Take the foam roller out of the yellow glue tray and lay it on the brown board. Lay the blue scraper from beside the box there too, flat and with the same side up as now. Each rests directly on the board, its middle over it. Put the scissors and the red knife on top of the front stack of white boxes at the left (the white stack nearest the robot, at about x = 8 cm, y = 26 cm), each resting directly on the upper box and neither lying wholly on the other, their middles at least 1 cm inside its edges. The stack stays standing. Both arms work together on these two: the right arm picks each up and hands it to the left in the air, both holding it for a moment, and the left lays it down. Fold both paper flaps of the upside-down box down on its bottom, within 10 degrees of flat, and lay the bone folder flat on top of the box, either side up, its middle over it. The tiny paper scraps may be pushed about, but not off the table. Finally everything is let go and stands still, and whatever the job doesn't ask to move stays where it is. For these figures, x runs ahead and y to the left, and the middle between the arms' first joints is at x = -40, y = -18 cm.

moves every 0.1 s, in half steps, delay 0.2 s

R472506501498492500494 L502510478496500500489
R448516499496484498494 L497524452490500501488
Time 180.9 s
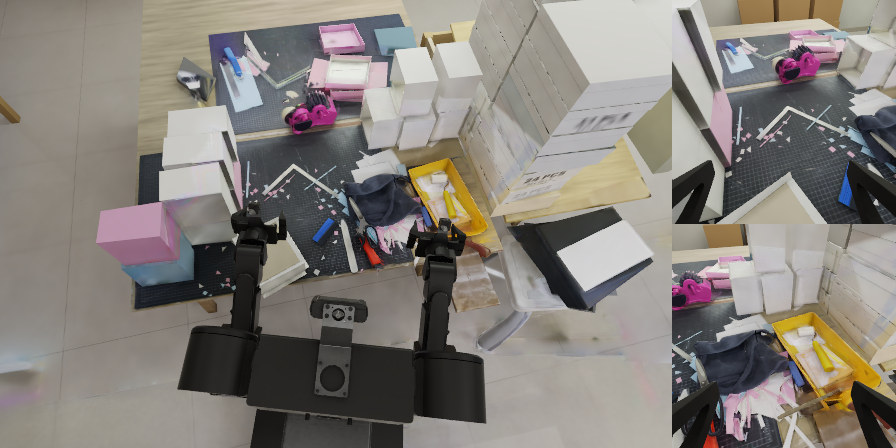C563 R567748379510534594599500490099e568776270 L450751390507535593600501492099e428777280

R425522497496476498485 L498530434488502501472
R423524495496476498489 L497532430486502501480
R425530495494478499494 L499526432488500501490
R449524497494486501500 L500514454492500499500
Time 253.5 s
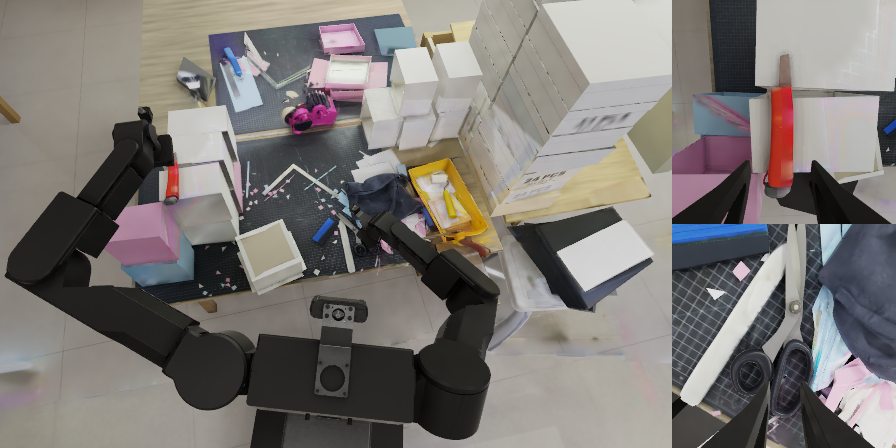C563 R523801392482595525571495571025e589740328 L389715402495596526598500519044e368668316

R476510462500498500500
R485518473
R490526479
R494532480500500498500
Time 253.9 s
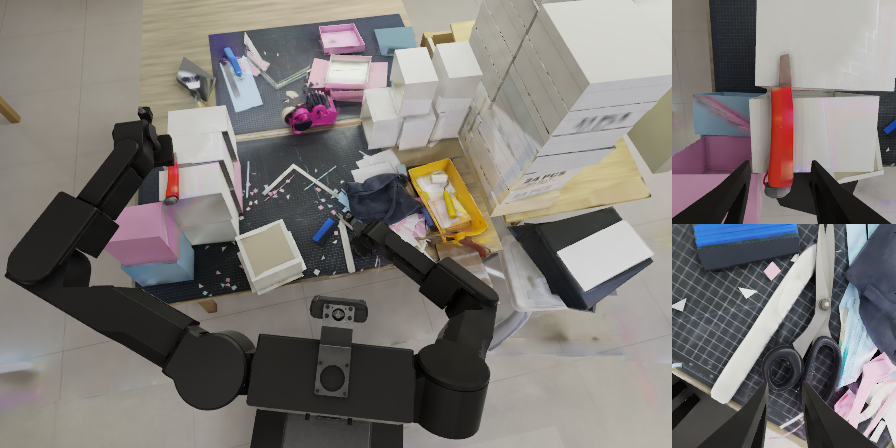C563 R519801386482595527571494570025e589743326 L389715402495596526598500519044e368668316

R494530482
R492532481
R492530483
R495526486
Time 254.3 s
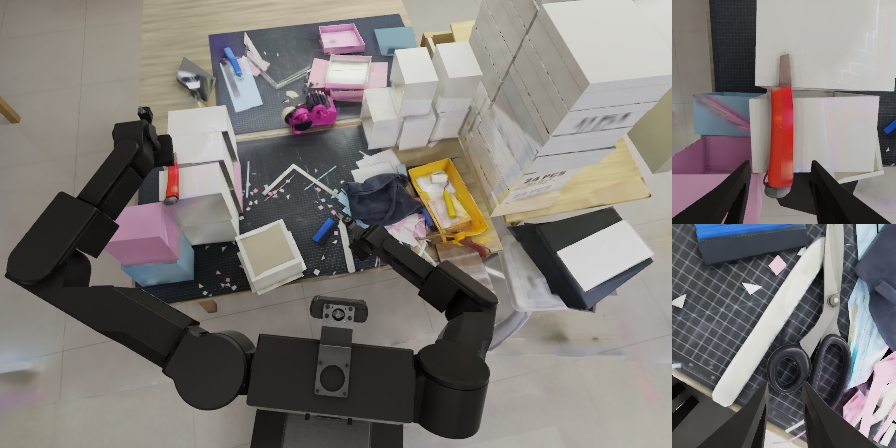C563 R519804385482594528571493570025e589744325 L389715402495596526598500519044e368668316

R497524486
R497522488
R495520488
R495518488
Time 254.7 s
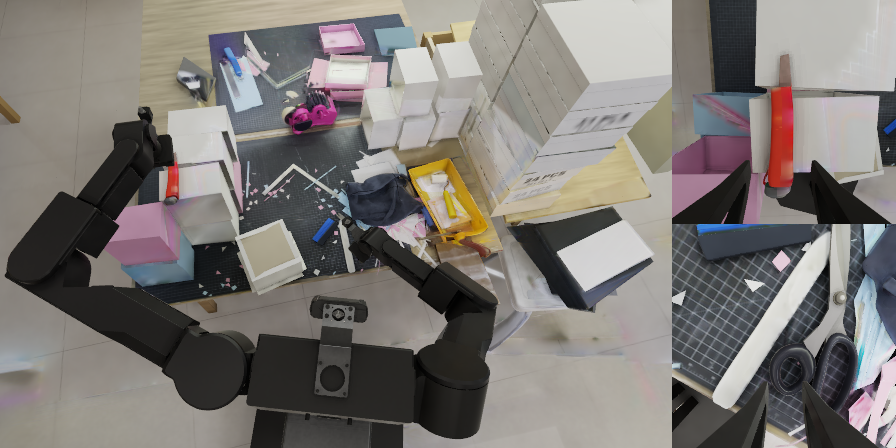C563 R519805385482594528571493570025e589745324 L389715402495596526598500519044e368668316

R495518488
R495518488
R495514490
R496506496
hold
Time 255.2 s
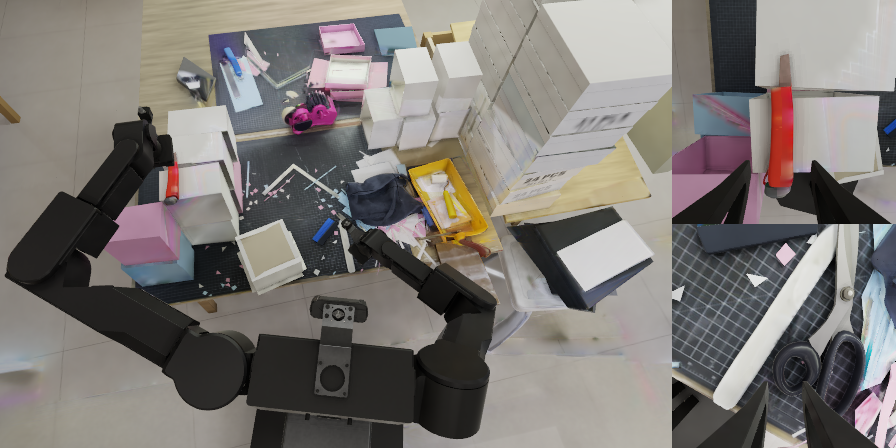C563 R519807383482595527571493570025e588745324 L389715402495596526598500519044e368668316

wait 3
R500506500496500500500
R498510498490498503500
R500520500488498503500
R503524506492500503500
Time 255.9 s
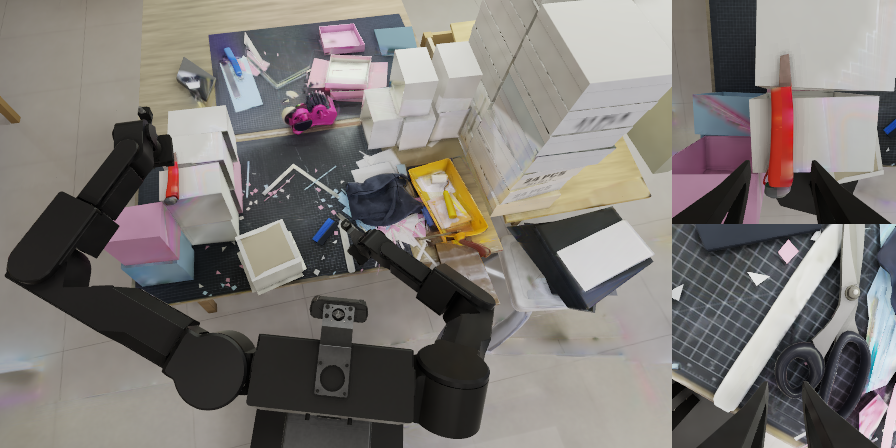C563 R518809382481595524570496571025e588746324 L389715402495596526598500519044e368668316

R503524508
R503520506
R502512504
R502508502
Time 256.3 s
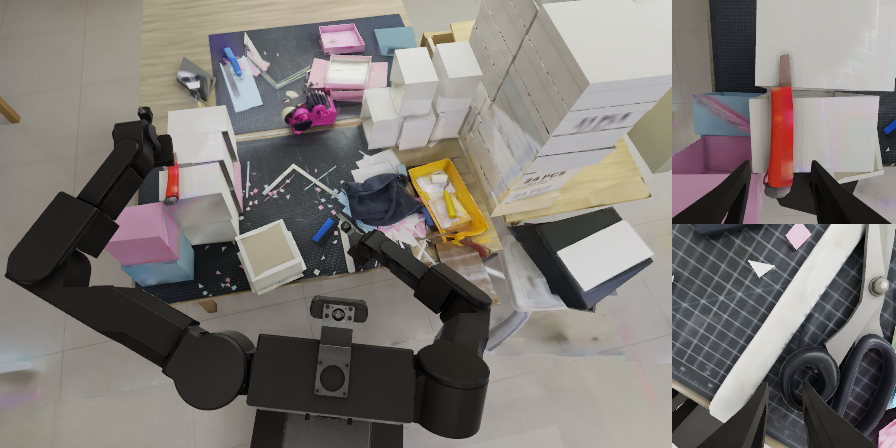C563 R518814383480596520570499571025e586746325 L389715402495596526598500519044e368668316

R500508500
R500508500
R500506498
R502504498
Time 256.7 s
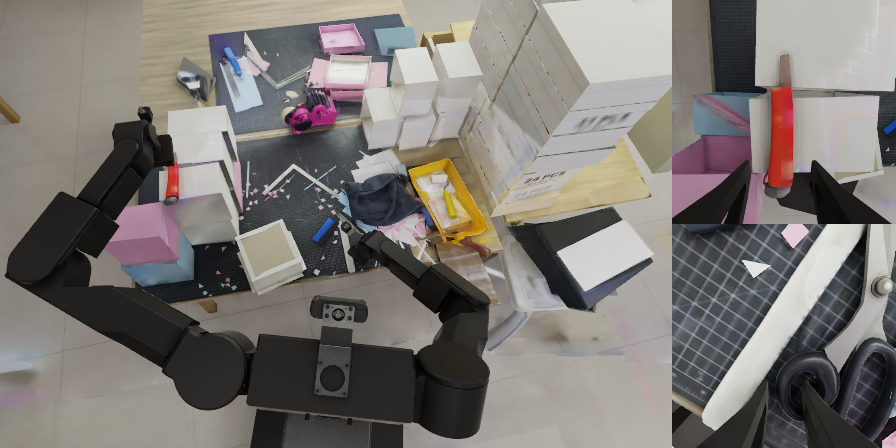C563 R518815383480596521570499571025e585746325 L389715402495596526598500519044e368668316

R502502498498500500481
R502502498498500500481
R502502498500500500491
R502502500500500500495
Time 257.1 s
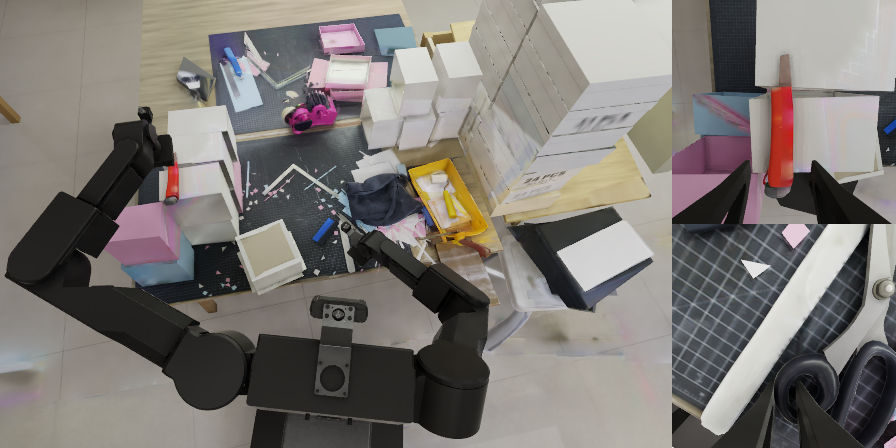C563 R518815383480596520570500571013e585747325 L389715402495596526598500519044e368668316

R502502498498500500495
R504502500500502498495
R504490500
R500478498
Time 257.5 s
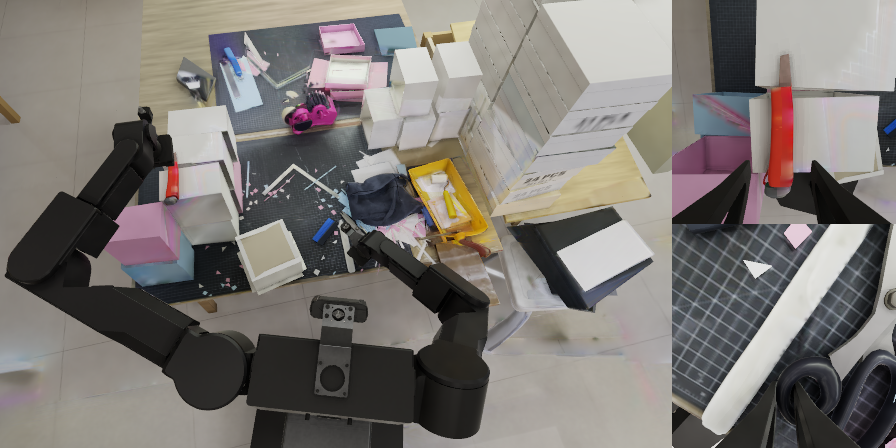C563 R518815383480596520570500571013e585747325 L389715402495596526598500519044e368668316

R498460498
R494442503
R495438507505496506490
R493438515507498505490
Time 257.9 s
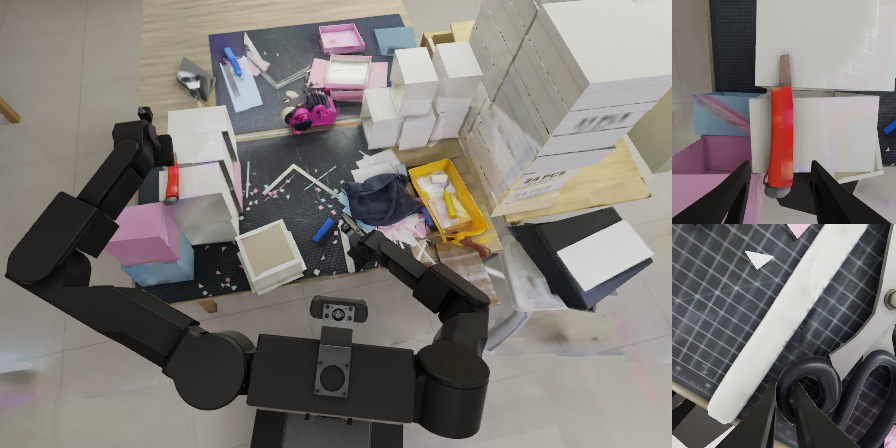C563 R519813381483597517570500571013e586746325 L389715402495596526598500519044e368668316

R498444520506500503490
R494448521508500503490
R496460518506500503490
R498468518506498503490
